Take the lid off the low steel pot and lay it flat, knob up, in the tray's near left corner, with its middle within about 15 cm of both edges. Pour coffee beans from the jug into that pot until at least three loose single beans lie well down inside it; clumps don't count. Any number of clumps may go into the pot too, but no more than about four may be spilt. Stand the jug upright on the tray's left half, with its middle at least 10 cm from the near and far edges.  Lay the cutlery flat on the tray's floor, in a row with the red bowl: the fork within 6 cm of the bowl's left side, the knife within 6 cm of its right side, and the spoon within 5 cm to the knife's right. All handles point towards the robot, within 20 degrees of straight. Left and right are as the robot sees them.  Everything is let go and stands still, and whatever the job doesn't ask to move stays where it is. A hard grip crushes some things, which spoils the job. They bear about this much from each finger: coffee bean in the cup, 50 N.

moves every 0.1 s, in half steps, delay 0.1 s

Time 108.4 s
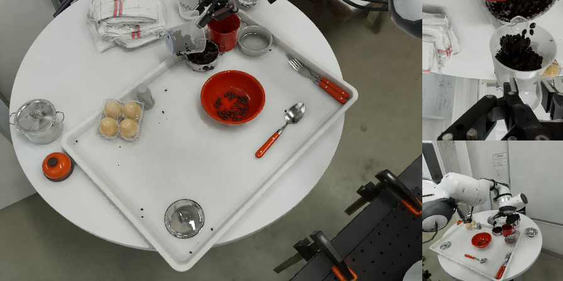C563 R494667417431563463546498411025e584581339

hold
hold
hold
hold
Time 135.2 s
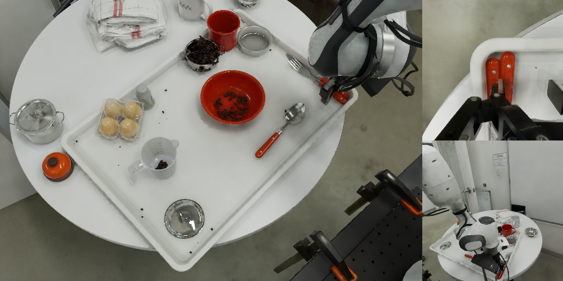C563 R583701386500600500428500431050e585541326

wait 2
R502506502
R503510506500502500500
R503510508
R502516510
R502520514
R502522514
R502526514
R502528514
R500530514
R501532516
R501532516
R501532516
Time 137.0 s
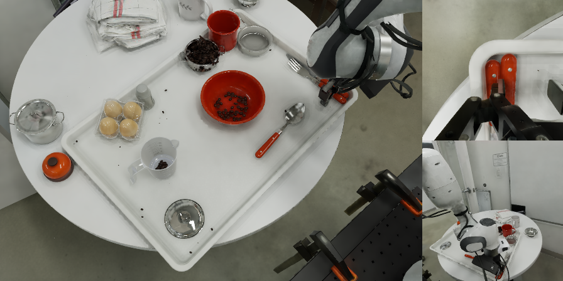C563 R583703386500600499427500431050e585543327

R500538514
R500538514
R500500500500500500500
hold
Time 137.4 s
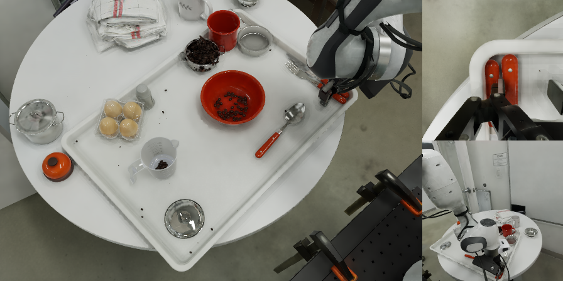C563 R583704386500600499427500431050e585543328

hold
hold
R500500500500500500472
R500498500500500500472
R500498498500500500485
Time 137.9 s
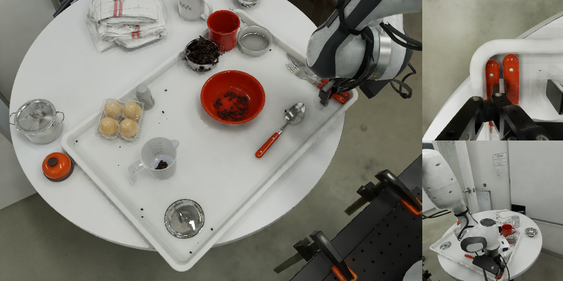C563 R583703386500600500427500431042e585543328

R499502496500500500495
R501504494
R500504498
hold
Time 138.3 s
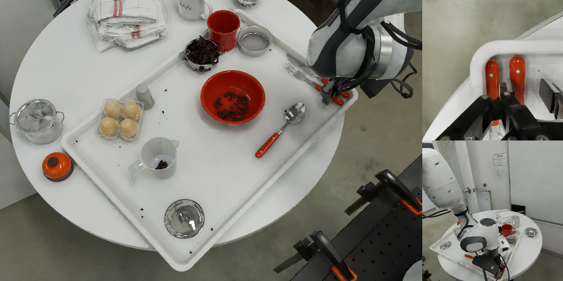C563 R583703386500600499427500431033e585543327

hold
R501506504500494500500
R501508506502488500500
R501512506502488500500
R501516506502492500500
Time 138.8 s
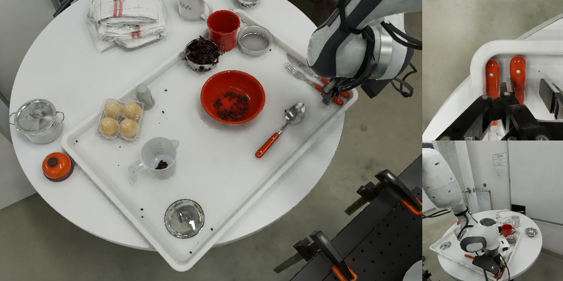C563 R583703386500600499429500429033e585543327

R501518508
R501522508
R501524508
R501528508
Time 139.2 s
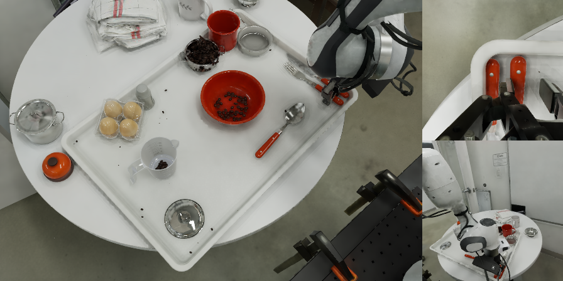C563 R583703386500600499431500428033e585543327

R501530508
R501534508
R501536508
R501538508
R501540508
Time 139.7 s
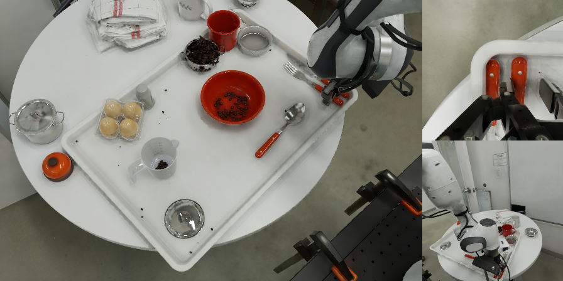C563 R583703385500600499431500428033e585543328

R501534516
R500500500500500500500
hold
hold
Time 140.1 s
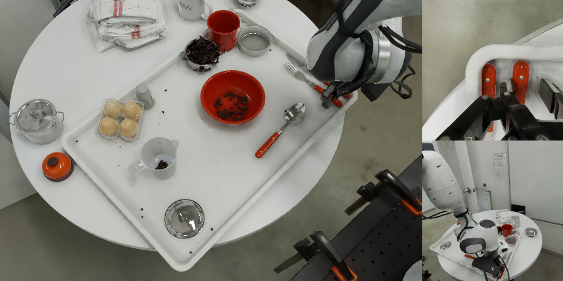C563 R583705384501600499431499428033e585544328

hold
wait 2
R500500500500500500467
R500500500500500500467
R500500500500500500470
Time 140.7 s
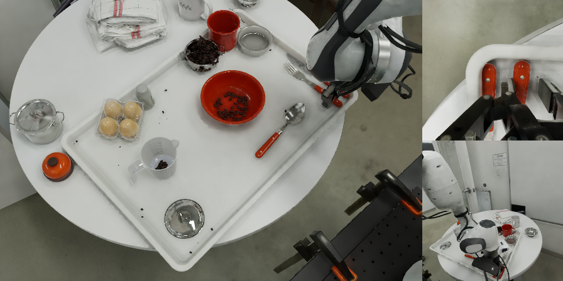C563 R583705384500600499431499428030e585544328

R500500498500500500480
R500502498500500500485
R500502498500500500485
R500502498500500500485
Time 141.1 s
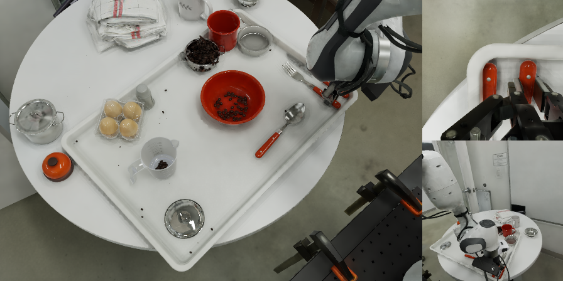C563 R583705384500600499431500428015e585544328

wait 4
R500494498
R500486498
R500464498
R500442500
R503414504
R503394506
R505394503
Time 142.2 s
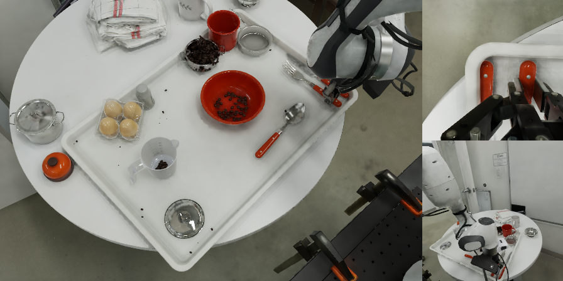C563 R582700384501600498432499427015e584540325

R504402501
R504430499
R506454499
R508474501
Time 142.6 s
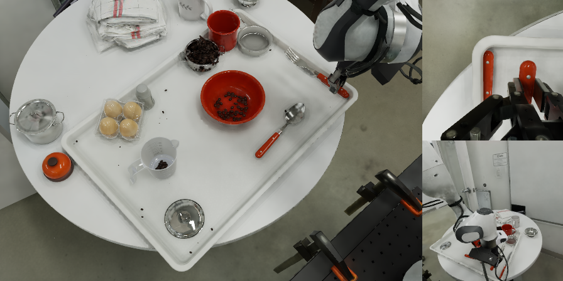C563 R582689384500600499432499427015e585532319

R509484503
R509486506
R508486509
R506486509
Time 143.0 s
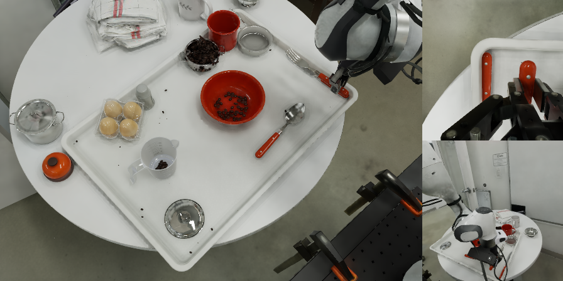C563 R582688383500600498431499427015e585531318

R503488508
R501492504
R500496502
hold
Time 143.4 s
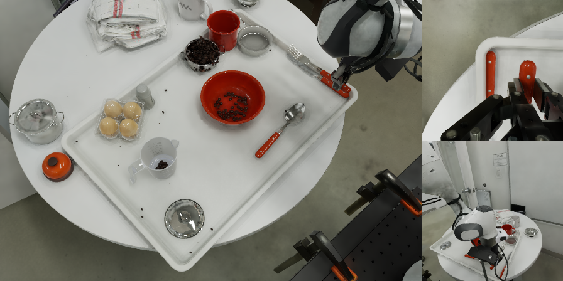C563 R583686384500600499431499428015e585530317

hold
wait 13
R487498494
R474492488
R447484477
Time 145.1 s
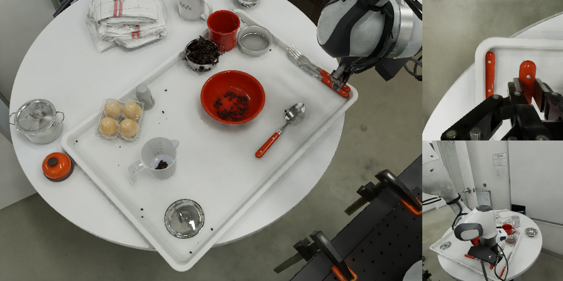C563 R582686384500600499431499428015e585530317

R427476466500502500490
R422468463
R419464457500504500490
R421460455
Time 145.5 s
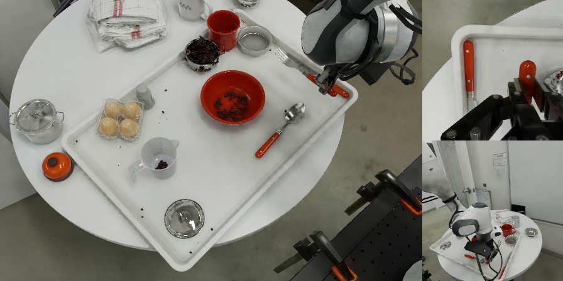C563 R572685380501600498431500428015e580529314

R421460453500506502490
R445468463
R443470463
R440472462
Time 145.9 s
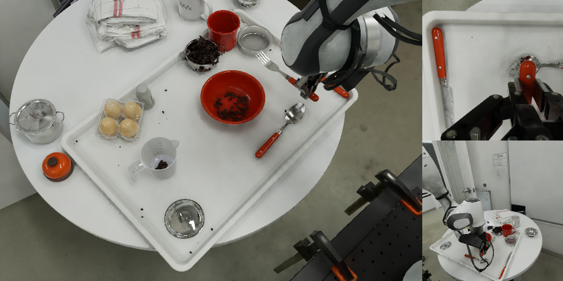C563 R560682375501600499430500429015e576526309

R428474458500506500490
R443476465
R439478462
R436480460
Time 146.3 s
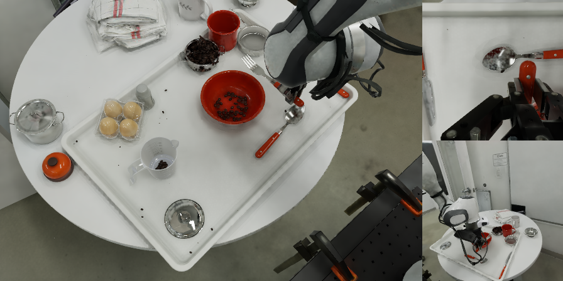C563 R550680370501600499428500430015e572525305

R428480458500504500490
R445482467
R441484466
R439484464500504502490
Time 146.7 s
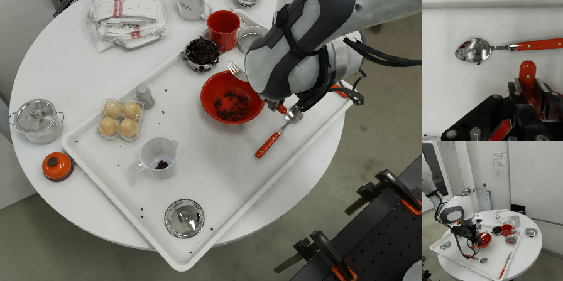C563 R540680364501600500428500431015e568524301

R428486460
R442486470
R436490469500504502490
R430492470
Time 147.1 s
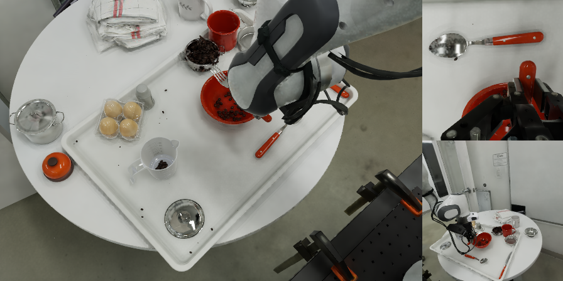C563 R531679359501600500427500432015e565524298

R419494467
R411508465500504500490
R409522465
R418532472498504500490e458532503
